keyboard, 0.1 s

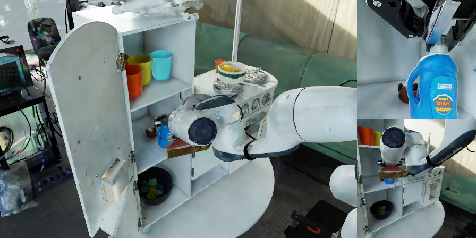R -43 555 871, -30 41 86, 94 0 33, 26. Camera 589, 0 54 84, 100 0 0

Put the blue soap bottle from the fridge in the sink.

> d1 r6 s1 x26
